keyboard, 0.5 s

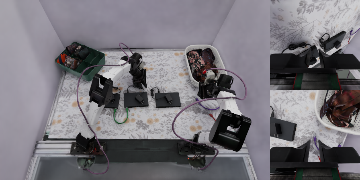R 392 861 496, -20 73 65, 96 1 29, 30. L 40 900 577, 49 87 1, 86 -48 -15, 30. Camera 950, -2 85 52, 100 2 0

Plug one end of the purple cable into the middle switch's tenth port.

R> d1 f23 s1 L> f1 s1
